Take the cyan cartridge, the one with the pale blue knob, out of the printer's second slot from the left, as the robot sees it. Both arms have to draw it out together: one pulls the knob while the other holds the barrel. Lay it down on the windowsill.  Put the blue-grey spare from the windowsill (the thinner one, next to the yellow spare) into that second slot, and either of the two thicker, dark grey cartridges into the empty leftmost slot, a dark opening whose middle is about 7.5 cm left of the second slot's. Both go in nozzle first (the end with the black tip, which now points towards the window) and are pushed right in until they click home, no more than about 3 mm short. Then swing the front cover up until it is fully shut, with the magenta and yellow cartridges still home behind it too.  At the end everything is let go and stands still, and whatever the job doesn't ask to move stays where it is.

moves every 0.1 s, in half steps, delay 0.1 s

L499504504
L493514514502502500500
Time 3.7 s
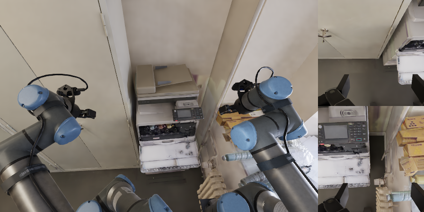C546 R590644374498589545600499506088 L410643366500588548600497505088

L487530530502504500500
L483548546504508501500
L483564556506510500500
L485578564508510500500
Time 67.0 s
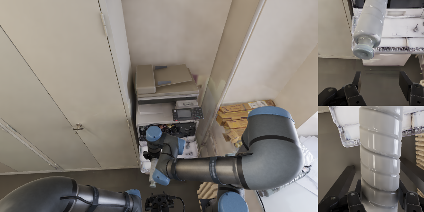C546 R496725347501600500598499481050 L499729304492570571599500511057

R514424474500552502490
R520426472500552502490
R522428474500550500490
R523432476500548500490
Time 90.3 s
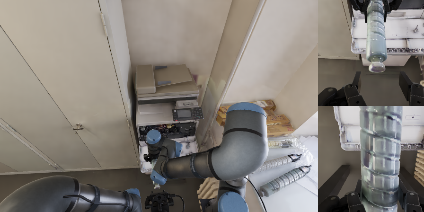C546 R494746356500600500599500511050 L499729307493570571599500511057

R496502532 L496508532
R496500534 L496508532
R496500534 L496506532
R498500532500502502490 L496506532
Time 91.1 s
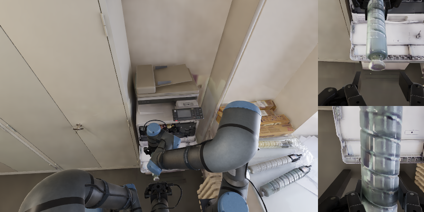C546 R493746368500600500600500510050 L498731318493570571599500511057

R495500530 L496506532
R497500530 L496506532
R497502530 L496506532
R497502530 L495506530
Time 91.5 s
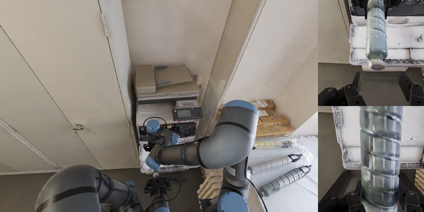C546 R492746373500600500600500510050 L497732324493570571599500511057

R497502530 L495508530
R497502530 L496508532
R497502530 L496506532
R495500530 L496506532
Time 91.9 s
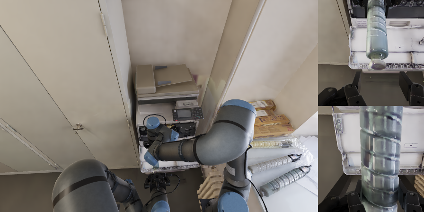C546 R491746379500600500600500510050 L496733330492570571599500511057

R498500532 L498506532
R496500532 L498506533
R498502532 L498504533
R497502528 L496504532
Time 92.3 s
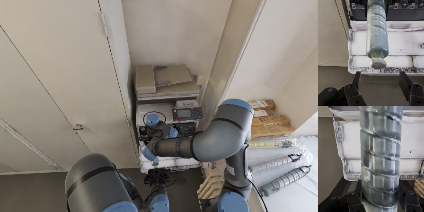C546 R491746385500600500600500510050 L496734337492570571599500511057

R497502530 L495506530
R497502530 L498506532
R498502532 L498506533
R497502530 L498506533
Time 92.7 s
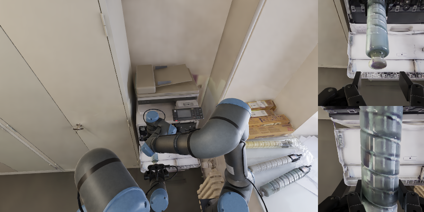C546 R490746390500600500600500510050 L496735342492570571599500511057

R495502530 L496506532
R495502530 L496506532
R498502532 L496506532
R497500530 L498506532
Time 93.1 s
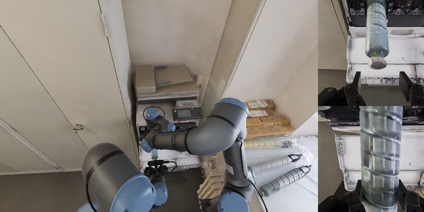C546 R489746396500600500600500510050 L495736348492570571599500511057

R497500530 L498506532498502500500
R497502530 L496504532
R498502532 L496506534
R497502530 L496506534
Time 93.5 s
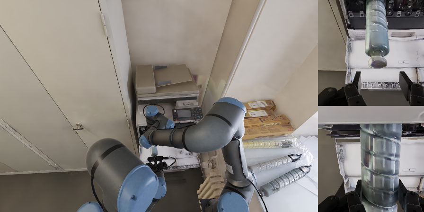C546 R489746402500600500600500510050 L494737354493571570600500510057

R497500530 L498506533
R497502530 L496504532
R498502532 L496506532
R497502530 L495506530
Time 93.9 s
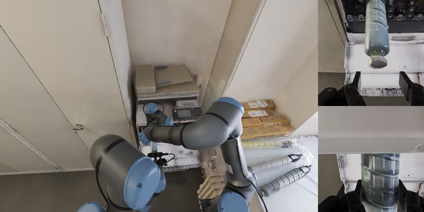C546 R488746406500600500600500510050 L494738359493571570600500510057

R499502519 L497510530
R498502507 L497512530
L497516530
L497516530
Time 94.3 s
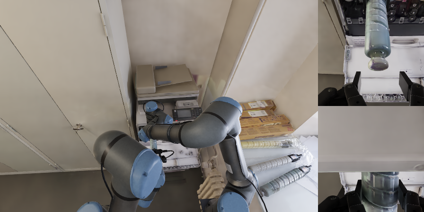C546 R488746409500600500600500510050 L493741365493571570600500510057

L497516530
L497514528
L497512521
L499506511
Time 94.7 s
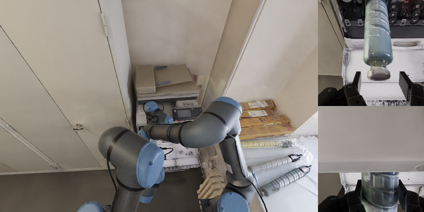C546 R488747409500600500600500510050 L493743369493571570600500510057

L499502504
L500500502500500500460
L500500502500500500460
L500500502500500500460
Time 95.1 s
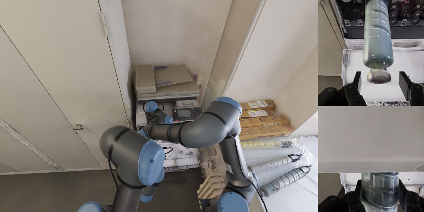C546 R488747409500600500600500510050 L493743370493571570600500510038

L498500500500500500460
L500500500500500500464
L500500500500500500464
L500500500500500500464
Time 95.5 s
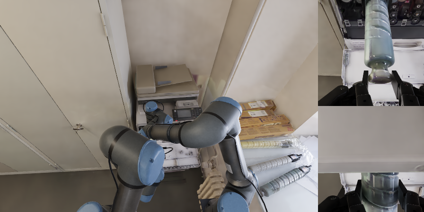C546 R488747409500600500600500510050 L493743370493571570600500510036

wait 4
R500500500500500500521
R500500500500500500521
R500500500500500500521
R502500501500500500513
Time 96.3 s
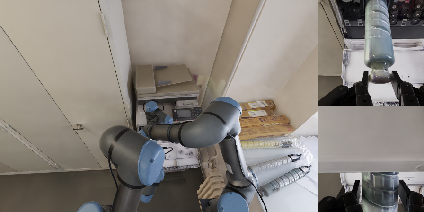C546 R488747409500600500600500510069 L493743370493571570600500510036

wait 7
R500490500
R500482498
R500476498
R498476500
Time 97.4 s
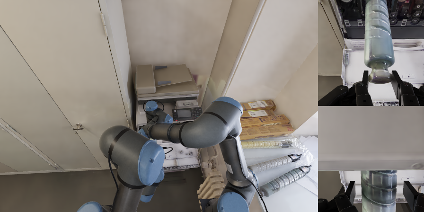C546 R489744408500600500600500510070 L493743370493571570600500510036

R498478500
R498480500
R498482499
R498484499
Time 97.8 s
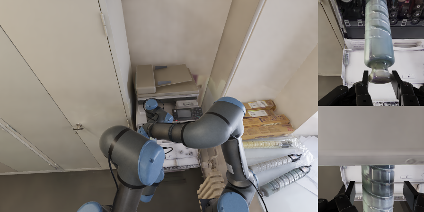C546 R489742408500600500600500510070 L493743370493571570600500510036

R498484499
R498486500
R498486500
R498488500
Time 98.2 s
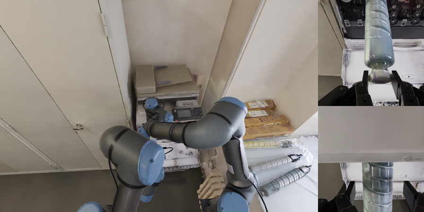C546 R488739408500600500600500510070 L493743370493571570600500510036

R498488499
R498490500
R498490499
R498490500
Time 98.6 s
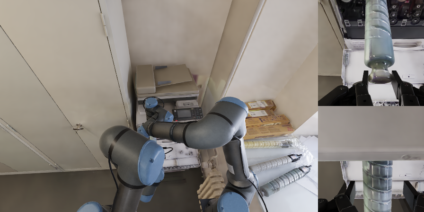C546 R488738408500600500600500510070 L493743370493571570600500510036

R498490500
R498490500
R498490499
R498490499
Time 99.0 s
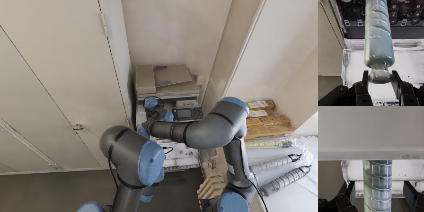C546 R488737408500600500600500510070 L493743370493571570600500510036

R498492499
R498492500
R498490500
R498490500
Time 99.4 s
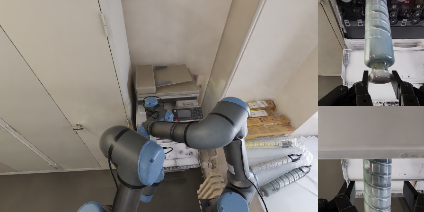C546 R488736408500600500600500510070 L493743370493571570600500510036

R498492500
R498494500
R498496500
R500496498
hold
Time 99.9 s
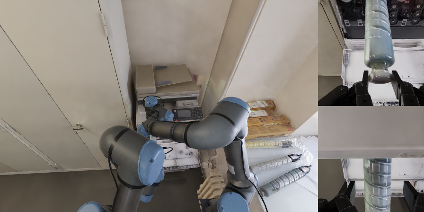C546 R488735408500600500600500510070 L493743370493571570600500510036

hold
hold
hold
R500488500 L500500508
R500476500 L498498515
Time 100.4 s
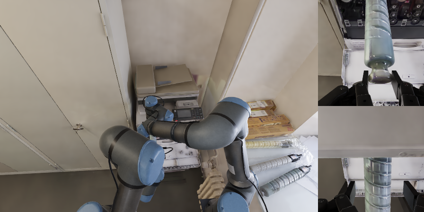C546 R488735408500600500600500510070 L492743370493571570600500510036

R500466500 L497498521
R500466498500498500500 L499498519502498500490
R500476500 L500498515
R498476500 L499500513
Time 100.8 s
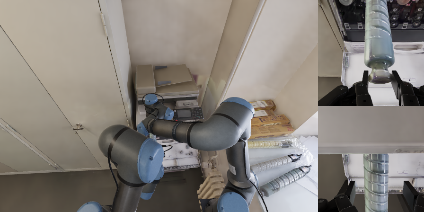C546 R489729408500600500599500510070 L492743373492571570599500510036

R500474500 L498498517
R500464500 L499498521
R500466500 L499498521
R498476500 L499498513
